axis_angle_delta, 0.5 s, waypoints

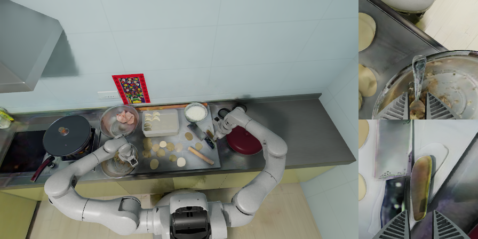R 564 -266 79, 17 11 -98, 57 -82 1, 34. L 417 348 115, 14 10 -99, -58 81 0, 23. Camera -85 24 1330, 55 -2 -83, -6 -100 -2

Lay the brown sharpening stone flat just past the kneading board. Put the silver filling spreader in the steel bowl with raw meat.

right position: 0.1 0.1 -1.1; rotation: 0.65 0.71 0.26 0.1; gripper: 3.4
left position: -0.1 0.2 -1.7; rotation: 0.18 0.06 -0.98 1.2; gripper: 2.2
